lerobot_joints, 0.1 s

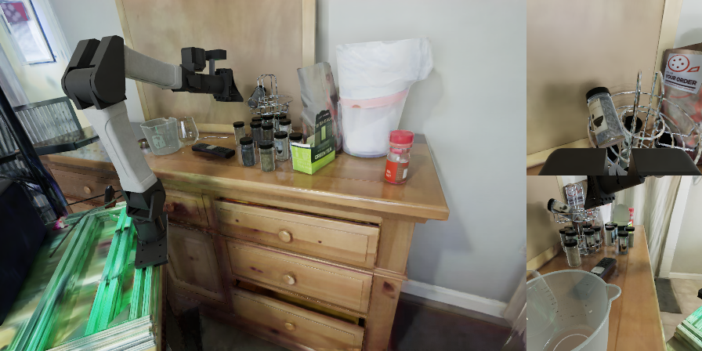R joints 50 84 64 6 23 4, 346 309 190, 88 43 -22, 44 -90 2, 0. Camera 138 -588 360, 25 85 -46, 94 -33 -9
{"j1.pos": 49.6, "j2.pos": 84.3, "j3.pos": 64.3, "j4.pos": 6.1, "j5.pos": 23.0, "j6.pos": 4.4, "grip.pos": 0}

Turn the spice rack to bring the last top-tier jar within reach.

{"j1.pos": 47.9, "j2.pos": 89.2, "j3.pos": 68.6, "j4.pos": 7.3, "j5.pos": 22.5, "j6.pos": 4.2, "grip.pos": 0}
